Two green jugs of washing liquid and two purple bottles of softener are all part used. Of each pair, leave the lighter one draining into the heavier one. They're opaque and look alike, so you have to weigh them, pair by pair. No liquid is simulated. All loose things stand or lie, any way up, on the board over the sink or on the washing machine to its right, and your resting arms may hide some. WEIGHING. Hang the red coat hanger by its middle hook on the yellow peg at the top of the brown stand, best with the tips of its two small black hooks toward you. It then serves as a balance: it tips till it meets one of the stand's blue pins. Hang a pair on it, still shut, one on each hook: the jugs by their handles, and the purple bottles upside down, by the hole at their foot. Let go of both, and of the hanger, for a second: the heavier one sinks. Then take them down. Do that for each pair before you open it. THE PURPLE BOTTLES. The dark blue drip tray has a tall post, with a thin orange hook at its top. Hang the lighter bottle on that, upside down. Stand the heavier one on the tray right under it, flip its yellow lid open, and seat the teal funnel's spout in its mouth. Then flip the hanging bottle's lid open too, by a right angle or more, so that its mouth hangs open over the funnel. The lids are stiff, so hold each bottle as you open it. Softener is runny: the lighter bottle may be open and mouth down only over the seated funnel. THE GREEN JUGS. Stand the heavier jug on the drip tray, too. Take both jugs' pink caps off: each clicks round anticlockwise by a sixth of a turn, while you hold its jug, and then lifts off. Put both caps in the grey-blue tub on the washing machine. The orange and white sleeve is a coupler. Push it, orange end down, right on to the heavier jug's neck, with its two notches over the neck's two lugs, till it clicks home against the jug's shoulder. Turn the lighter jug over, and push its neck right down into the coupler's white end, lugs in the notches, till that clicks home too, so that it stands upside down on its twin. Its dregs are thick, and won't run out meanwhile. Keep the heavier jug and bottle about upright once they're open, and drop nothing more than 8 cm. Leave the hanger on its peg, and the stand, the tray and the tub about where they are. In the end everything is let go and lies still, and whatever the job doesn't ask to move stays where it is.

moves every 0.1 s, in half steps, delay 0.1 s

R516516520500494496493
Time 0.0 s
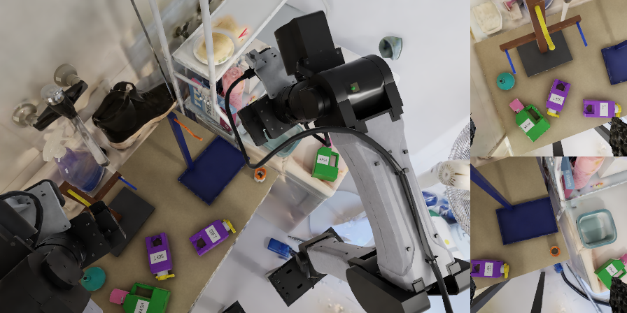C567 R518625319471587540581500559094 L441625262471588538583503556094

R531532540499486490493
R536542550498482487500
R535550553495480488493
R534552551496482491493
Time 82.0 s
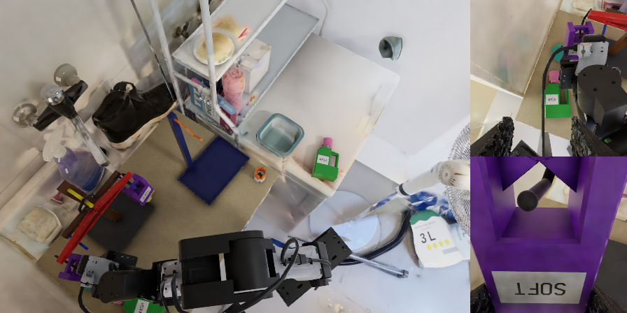C567 R418701252415550517520500598056 L451635221439578517527500596042

R504504502
R504504502
R504504502
R504504502
R504504502
R504504500
R504504500
R503504499
R503504499
R503504499
R503504499
R503504499
R503504499499502497531
R503504499499502497531
R504504502501502498527
R503504504
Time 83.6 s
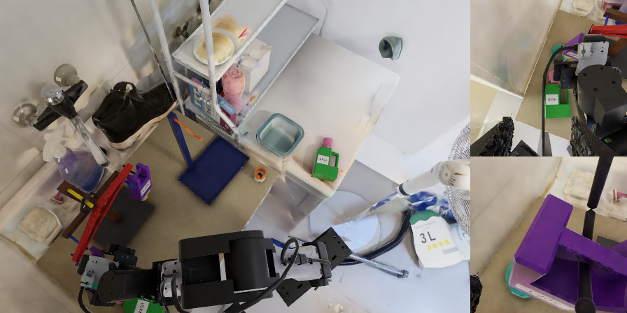C567 R418701253415550518521500598086 L451635221439578517527500596042

R518494496
R532488492
R542480491
R527466488
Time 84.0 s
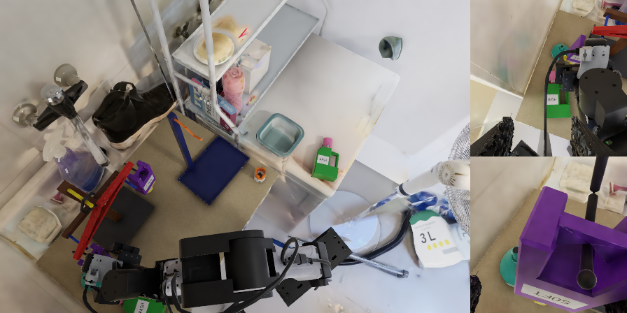C567 R421703253417553519521498598086 L451635221439578517527500596042

R529444484499500506500
R542440482499500506500
R539452487
R522464494
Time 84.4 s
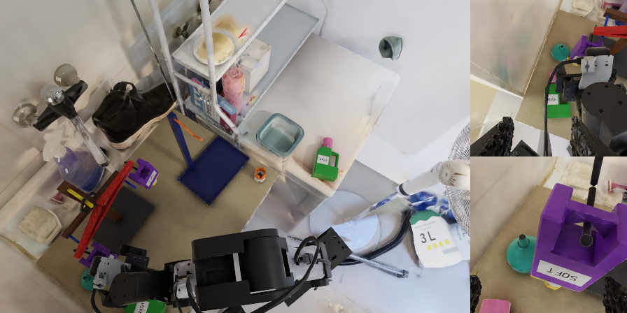C567 R427697250416551517519499598086 L451635221439578517527500596042

R509482500
R510490503
R510490503
R510490503
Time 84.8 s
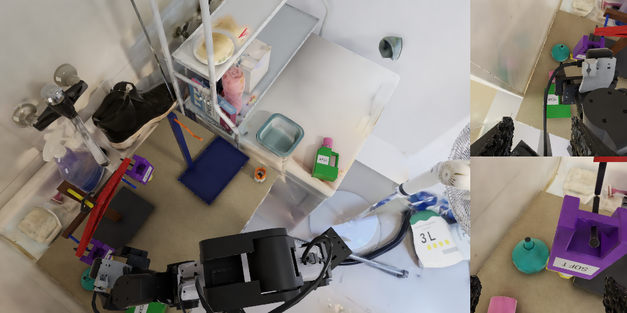C567 R427696250415550517519499598086 L451635221439578517527500596042

R509490500
R506490501
R504496500
R504502500
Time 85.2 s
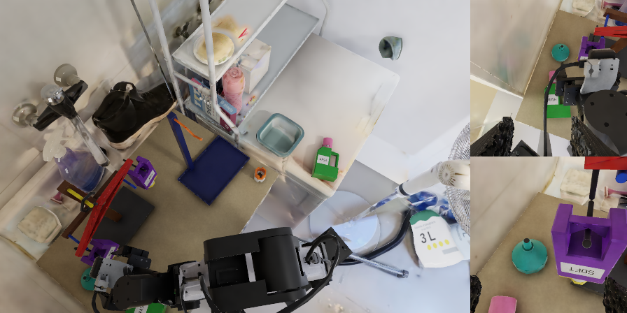C567 R428695251415550518521499598086 L451635221439578517527500596042

R503506499
hold
hold
hold
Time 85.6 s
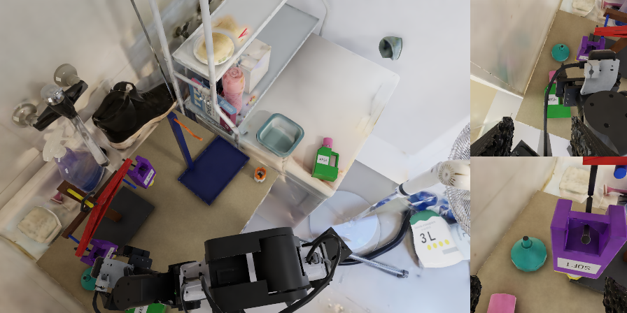C567 R428695251416551518521499598086 L451635221439578517527500596042

hold
hold
hold
hold
